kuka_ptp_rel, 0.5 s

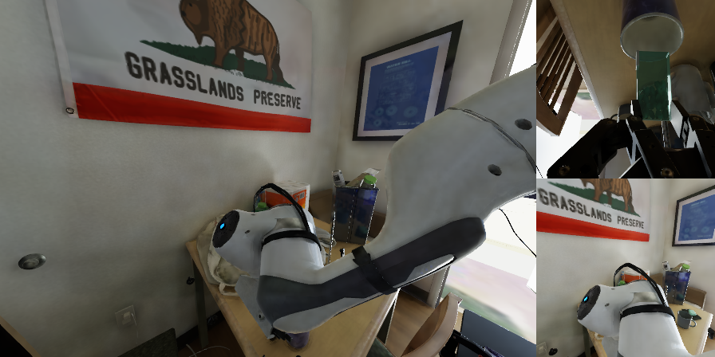R joints 63 35 -28 -98 -17 103 132, 508 249 185, -1 -65 -76, 100 0 0, 35. Camera 259 574 591, 77 -60 -22, -61 -79 2

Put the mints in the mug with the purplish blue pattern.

PTP_REL {A1 -1.15, A2 3.77, A3 1.28, A4 -0.33, A5 0.81, A6 3.81, A7 1.37}
GRIP(0.0)
